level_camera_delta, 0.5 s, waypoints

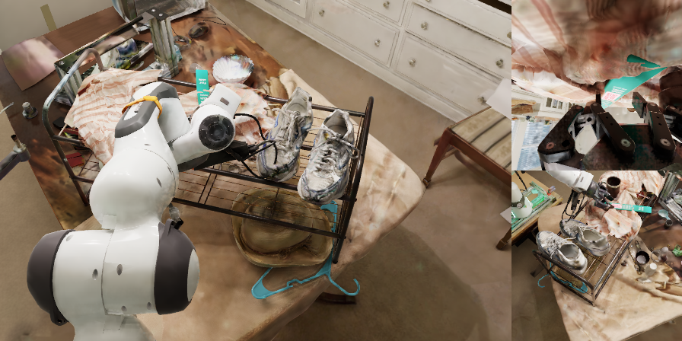R -136 887 889, -17 63 76, -97 4 -25, 52. Camera 1245, 0 78 62, 100 0 0

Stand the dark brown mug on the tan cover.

R482420468500501500499
